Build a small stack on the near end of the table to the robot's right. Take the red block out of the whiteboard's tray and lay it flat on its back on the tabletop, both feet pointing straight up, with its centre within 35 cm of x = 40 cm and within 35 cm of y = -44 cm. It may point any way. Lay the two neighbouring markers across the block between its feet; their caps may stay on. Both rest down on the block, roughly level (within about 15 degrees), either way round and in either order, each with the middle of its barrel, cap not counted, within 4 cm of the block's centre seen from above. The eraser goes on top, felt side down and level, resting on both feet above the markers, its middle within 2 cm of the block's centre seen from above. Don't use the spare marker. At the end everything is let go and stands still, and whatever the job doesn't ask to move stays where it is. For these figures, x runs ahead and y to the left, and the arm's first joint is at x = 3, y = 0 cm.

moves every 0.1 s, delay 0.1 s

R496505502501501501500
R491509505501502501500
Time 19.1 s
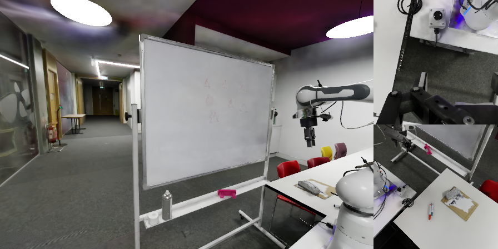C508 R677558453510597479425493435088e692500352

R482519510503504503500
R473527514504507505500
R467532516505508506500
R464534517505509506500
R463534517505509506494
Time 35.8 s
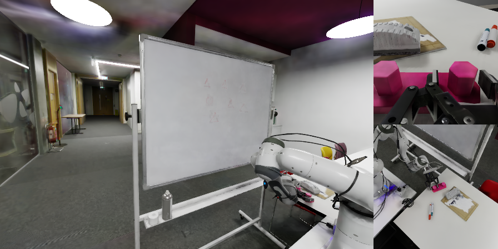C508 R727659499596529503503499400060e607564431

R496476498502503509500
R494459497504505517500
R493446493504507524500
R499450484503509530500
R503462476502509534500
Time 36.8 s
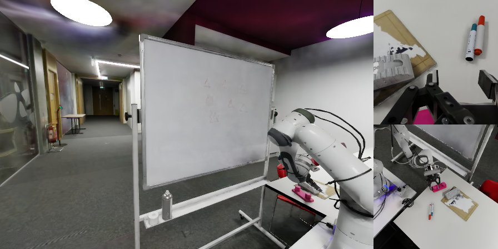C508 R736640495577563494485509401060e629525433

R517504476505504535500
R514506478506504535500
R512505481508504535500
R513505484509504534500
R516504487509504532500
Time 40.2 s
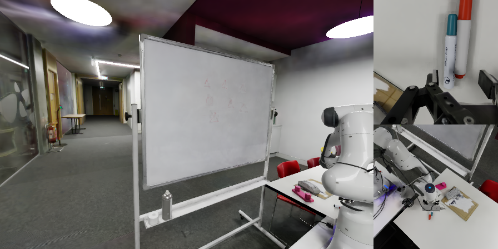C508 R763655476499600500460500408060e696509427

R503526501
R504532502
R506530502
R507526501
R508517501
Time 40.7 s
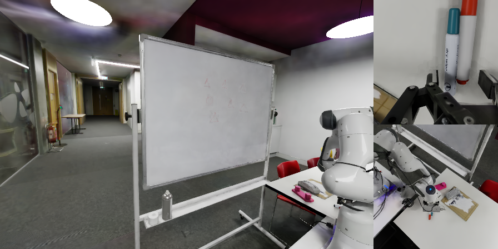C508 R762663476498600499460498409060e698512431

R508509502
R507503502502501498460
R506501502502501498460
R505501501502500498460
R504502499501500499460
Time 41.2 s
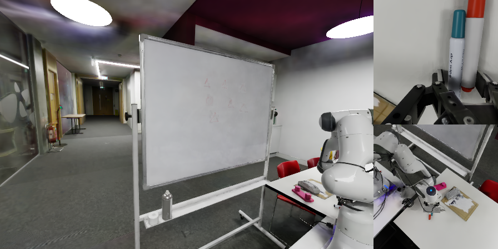C508 R763665477499600499459499409042e700515433

R502503497501500499462
R501503496500500499466
R501503496500500499466
R501503496500500499466
R501503496
R500503496
R500503496
R500503496
R498490496
R496477497
R491454498500498500490
R485431500500497500490
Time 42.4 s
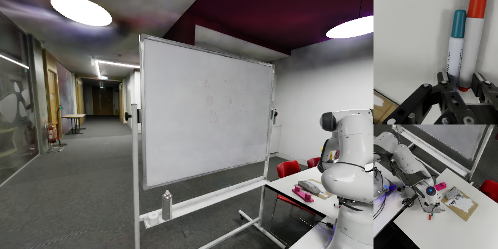C508 R764664477500600500460500409034e699514431

R473428507499495500490
R461433512500494501490
R453454515499493501490
R450472516499492501490
R452486517498491500490
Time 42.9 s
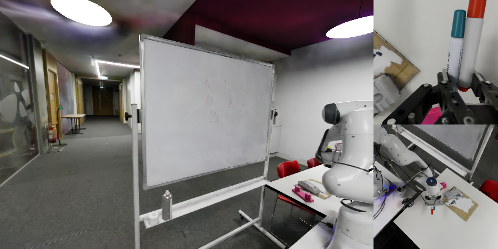C508 R756645484500600502469502405033e692504422

R453492518498491500490
R455493520498490500490
R456492522498490500490
R457492523498491499490
R458491523498491499490
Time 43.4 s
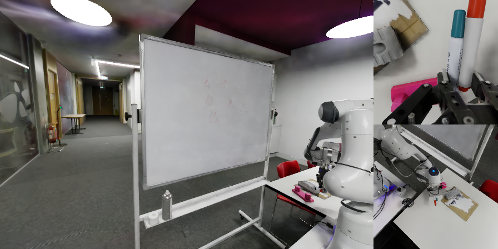C508 R739644493499600501484501401033e686503422

R459492525499491499490
R461494526499491499490
R474494518499494499490
R478498516498495499490
R482502515498496498490
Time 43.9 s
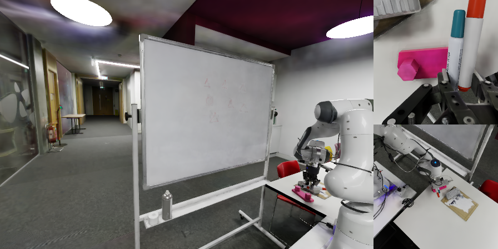C508 R724644502498600501496501400033e683503423

R482505516498496498490
R487504513498497498490
R490506512498498498490
R493506511
R494506511
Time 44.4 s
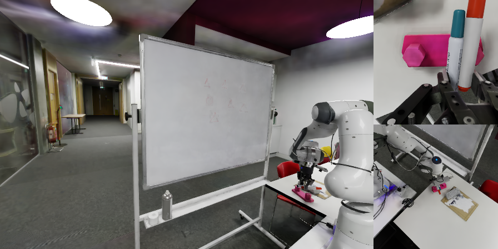C508 R718647506498600500502500400033e681504426

R494506510500500498490
R494505510
R494504510500500498490
R493503510
R493503511
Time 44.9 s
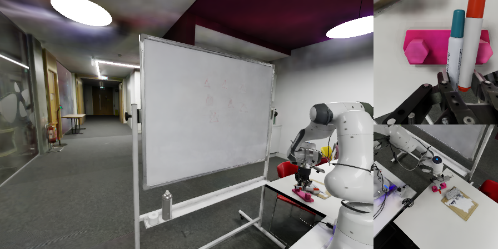C508 R716650507498600500504500400033e681506428

R495502509
R497500508
R499499507
R499497506
R499497506
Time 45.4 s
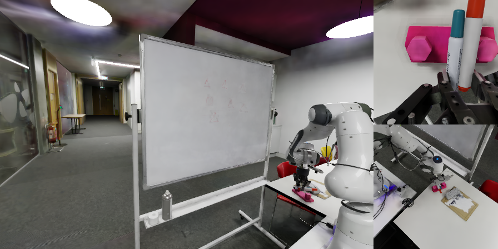C508 R715651508498600500505500400033e681507430

R499497506
R499498505
R501499503
R502499500
R503500499
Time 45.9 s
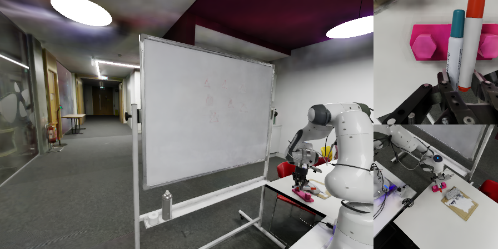C508 R714651510499600501503501400033e680507430

R503500498
R502500498
hold
hold
hold
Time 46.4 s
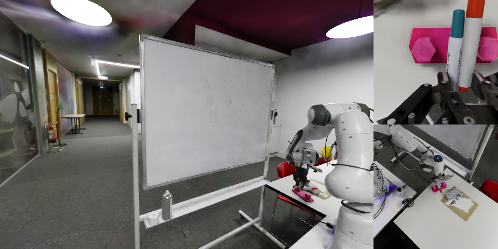C508 R715651510500600500503500400033e680507430

hold
R499508503500499500490
R499517507500498500490
R499524507
R499529507
R499526506
R500522505
R500513506
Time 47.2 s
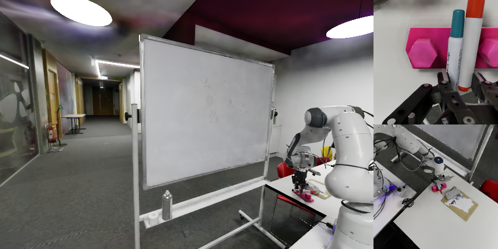C508 R714658510501600498505498400033e680511435

R500506506
R499502506502500502526
R499501505502500502526
R498501504502500502526
R499502503502500502518
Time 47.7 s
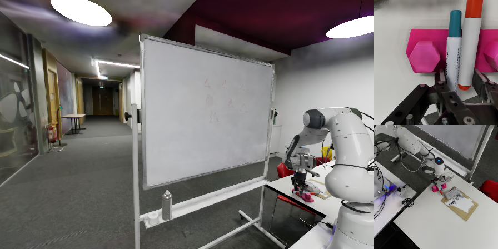C508 R715661511502600498505498400041e680513437

R499502501501500502509
hold
R500490498
R499479497500501500500
R500457496500505500500
